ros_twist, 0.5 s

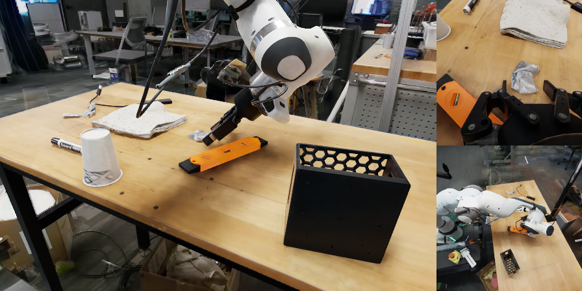R 652 -23 10, -20 67 -71, 96 27 -2, 74. Camera 66 -368 327, 78 43 -45, 49 -87 3

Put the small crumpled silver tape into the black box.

twist: {linear: {x: 0.001, y: -0.001, z: -0.001}, angular: {x: 0.00, y: -0.01, z: 0.00}}
gripper: {position: 0.018}
